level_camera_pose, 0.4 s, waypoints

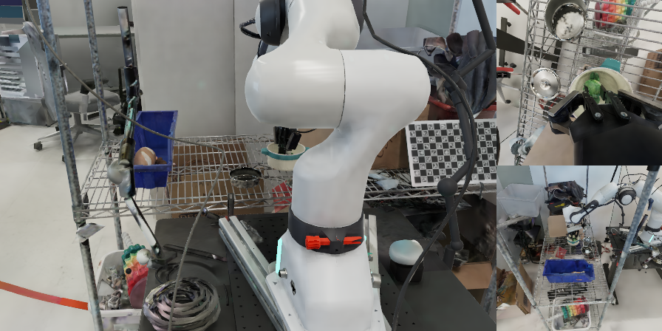R 116 535 1317, -12 98 -18, -40 12 91, 31. Camera 568, 0 40 92, 100 0 0
R529634579488598482460512591031

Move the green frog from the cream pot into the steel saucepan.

R527616576487597481460512591000
